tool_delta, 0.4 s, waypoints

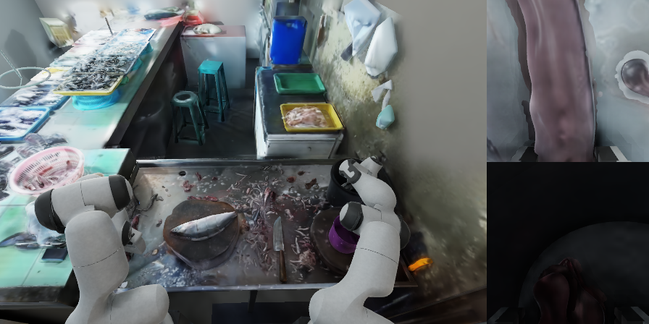R 591 1080 753, -34 94 -6, 77 31 55, 61. L -568 1117 410, -6 95 -32, 99 0 -17, 36. Camera 1129, 1 73 68, 100 -1 0

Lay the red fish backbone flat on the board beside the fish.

R523453354500500500502 L500500500500500500499
